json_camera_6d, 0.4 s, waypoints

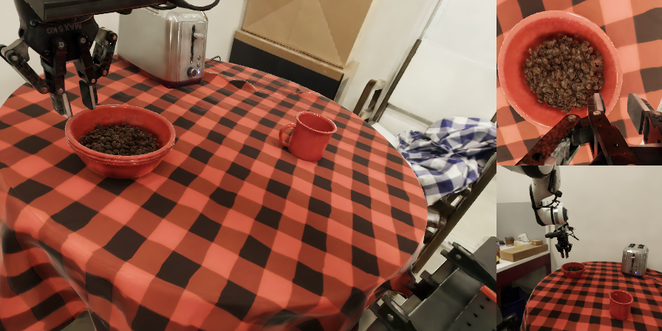R -230 -83 428, -16 75 64, -59 45 -67, 30. Camera 349, 24 -80 -55
{"arm": {"position": [-0.230, -0.083, 0.428], "rotation": [0.789, 0.485, -0.378, -0.594, 0.445, -0.670], "gripper": 0.030}}

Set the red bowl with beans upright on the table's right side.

{"arm": {"position": [-0.241, -0.031, 0.452], "rotation": [0.806, 0.478, -0.350, -0.505, 0.246, -0.827], "gripper": 0.036}}
